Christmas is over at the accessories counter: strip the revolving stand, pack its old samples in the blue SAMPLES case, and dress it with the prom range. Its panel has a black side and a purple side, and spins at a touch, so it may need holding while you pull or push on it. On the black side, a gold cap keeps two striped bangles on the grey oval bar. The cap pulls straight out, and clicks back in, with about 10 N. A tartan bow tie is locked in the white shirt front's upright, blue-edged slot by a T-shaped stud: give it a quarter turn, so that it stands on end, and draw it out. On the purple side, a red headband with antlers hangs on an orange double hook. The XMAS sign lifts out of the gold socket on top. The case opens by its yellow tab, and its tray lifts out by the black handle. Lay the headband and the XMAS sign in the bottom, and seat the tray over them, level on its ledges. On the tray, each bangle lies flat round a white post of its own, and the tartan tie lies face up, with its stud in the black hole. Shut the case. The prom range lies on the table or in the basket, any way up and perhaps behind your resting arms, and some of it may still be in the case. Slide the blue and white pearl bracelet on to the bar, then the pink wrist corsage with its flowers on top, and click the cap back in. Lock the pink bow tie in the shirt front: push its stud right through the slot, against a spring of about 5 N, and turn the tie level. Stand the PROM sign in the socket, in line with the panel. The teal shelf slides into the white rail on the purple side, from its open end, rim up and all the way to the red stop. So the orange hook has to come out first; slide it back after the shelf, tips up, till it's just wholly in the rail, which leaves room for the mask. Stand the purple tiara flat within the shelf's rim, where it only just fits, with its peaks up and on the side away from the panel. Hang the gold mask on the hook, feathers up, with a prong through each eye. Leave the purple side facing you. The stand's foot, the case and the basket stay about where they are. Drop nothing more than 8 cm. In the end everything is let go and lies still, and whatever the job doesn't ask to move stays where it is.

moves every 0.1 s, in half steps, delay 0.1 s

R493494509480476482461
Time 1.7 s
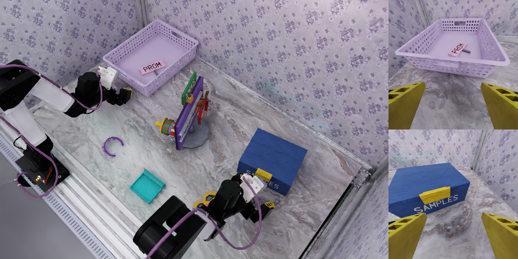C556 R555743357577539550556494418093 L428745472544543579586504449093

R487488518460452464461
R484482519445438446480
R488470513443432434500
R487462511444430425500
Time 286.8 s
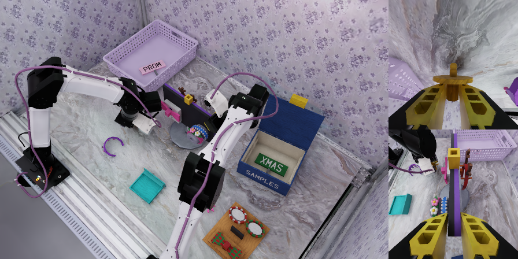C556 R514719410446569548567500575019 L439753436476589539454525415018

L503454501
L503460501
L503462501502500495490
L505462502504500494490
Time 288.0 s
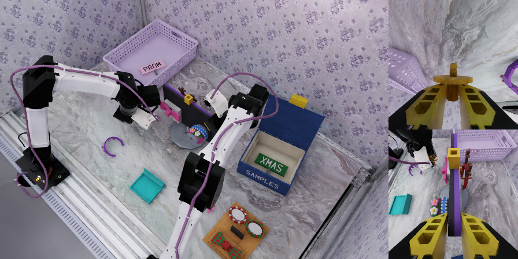C556 R514719410446569548567500575019 L439746436478589539454526415018

L528500485505476473490
L556498468509452445490
L585492442507436422490
L602488420502432409490
L606490406489430404490
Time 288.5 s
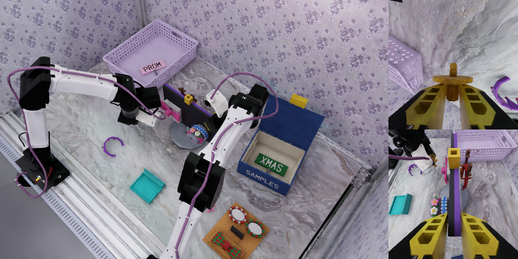C556 R514719410446569548567500575019 L446744432490590541478539410018

L607492404480428403490
L609492403469426403490
L613488403462428401490
L616484400452430403490
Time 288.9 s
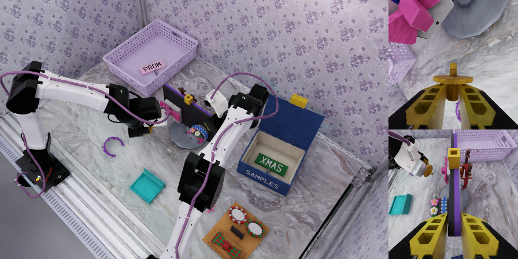C556 R514719410446569548567500575019 L460742415519591537528531409018

L618478399446432403490
L619472397437436406490
L618470395429442409490
L606472397429452420490
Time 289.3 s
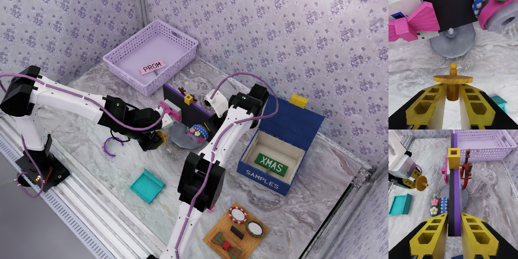C556 R514719410446569548567500575019 L473740401544586527561494421018

L599474400431462430490
L589482430443472447490
L582490458455480460490
L570502488468488473490
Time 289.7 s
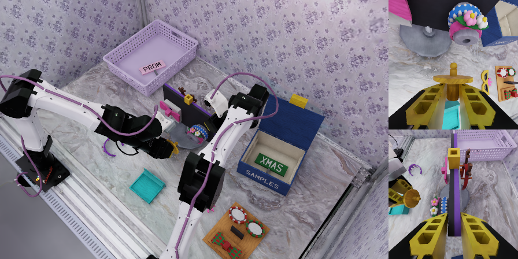C556 R514719410446569548567500575019 L482737391560579516567462437018

L563506502480494480490
L553496505487498482490
L548488503491500482490
L543488494492502484490
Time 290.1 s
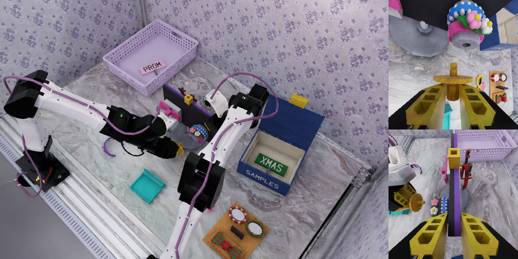C556 R514719410446569548567500575019 L486739391561578514569455443018

L540492491494502483490
L536496493494502485490
L534498493495502487490
L530498495495502487490
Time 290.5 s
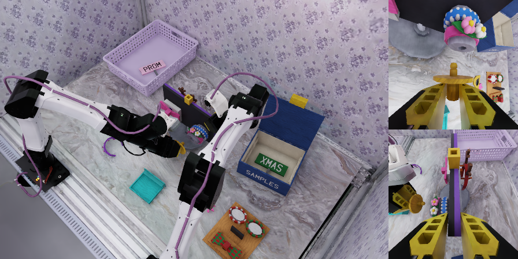C556 R514719410446569548567500575019 L487739391563577513568453444018

L525492497496502489490
L519486499498502488490
L513488499499500492490
L506494500
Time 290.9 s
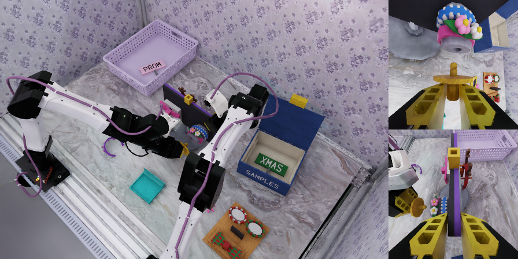C556 R514719410446569548567500575019 L490739391566574511566449445018

hold
hold
L496502501
L496502501
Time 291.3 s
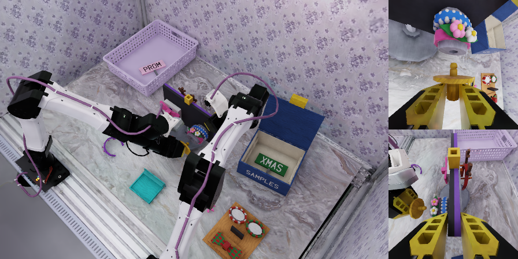C556 R514719410446569548567500575019 L491738391568573511565448445018

L496502500
L496504501
L496502501
L496502501
L496502501
L496502501
L496504500
L496502501
L498502501
hold
L502502506
L506504510501502502490
L513504517
L516502520
L522500517
L522496513
L521496511501506502490
